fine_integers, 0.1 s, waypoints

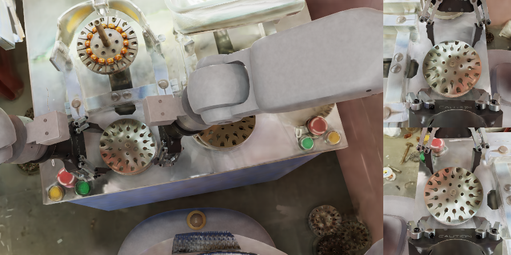R 297 88 23, -5 44 -90, 99 12 1, 79. L 286 180 25, 7 -43 -90, -99 -15 0, 80. Camera 126 13 836, 24 -1 -97, -6 -100 0
29732,8845,2330,-18413,-20747,-4312,7905,28603,18029,2478,21287,-18291,4902,7961

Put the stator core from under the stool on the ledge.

29691,8334,3220,-18424,-20750,-4306,7536,28468,18492,3304,21302,-18302,4896,7566
